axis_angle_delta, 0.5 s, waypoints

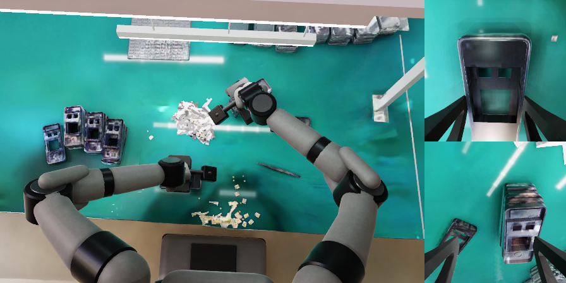R 524 -57 129, 14 -9 -99, 82 57 7, 74. L 315 124 24, 0 -1 -100, -100 -2 0, 54. Camera 76 19 1169, 31 1 -95, 7 -100 1

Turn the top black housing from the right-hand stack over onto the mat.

right position: 1.7 0.6 -0.5; rotation: -0.90 -0.34 0.26 7.5; gripper: 7.6
left position: 0.0 -0.2 -0.3; rotation: 0.33 -0.68 -0.65 0.6; gripper: 4.4
